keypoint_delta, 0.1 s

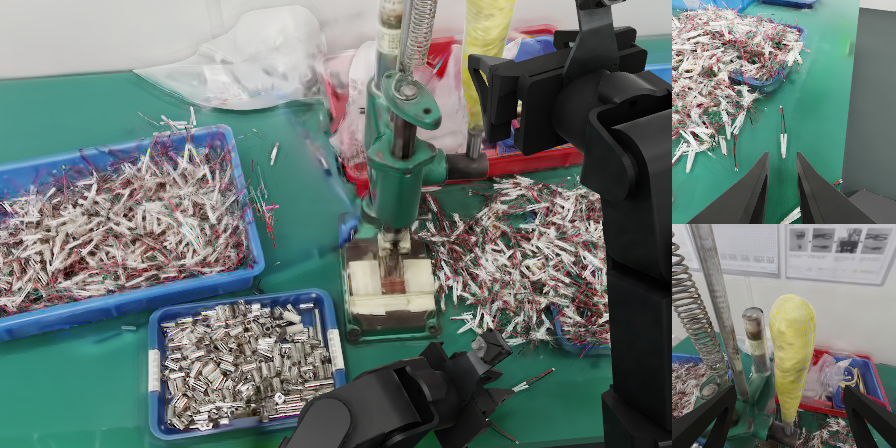R 155 422 478, -35 26 90, 93 0 36, 80. L 178 763 329, 79 49 36, 42 0 -91, 21. Camera 803, 0 81 58, 100 0 0

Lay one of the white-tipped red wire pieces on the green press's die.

R500500500504500502496500498 L508502503497502502501501494
